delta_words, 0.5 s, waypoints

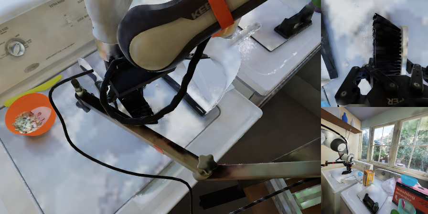R -87 499 276, -1 99 -17, -82 -11 -56, 72. Camera 533, 0 89 46, 100 0 0

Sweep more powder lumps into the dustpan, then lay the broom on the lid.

R left 4 tipaway 0 close 40
